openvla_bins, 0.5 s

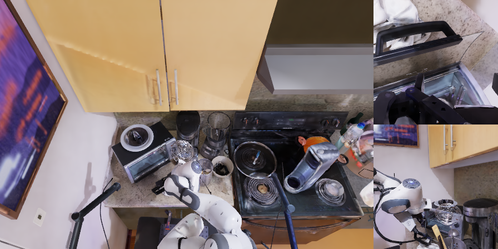R -147 347 1421, -57 39 72, -72 18 -67, 83. Camera 1528, 0 -61 -79

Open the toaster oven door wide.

128 128 127 127 128 128 254
